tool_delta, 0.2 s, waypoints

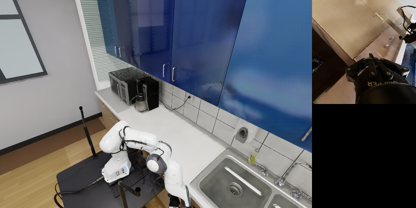R 146 1239 621, 12 29 95, -65 -70 30, 0. Camera 1275, 0 54 84, 100 0 0

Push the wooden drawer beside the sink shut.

R475500506505498498500
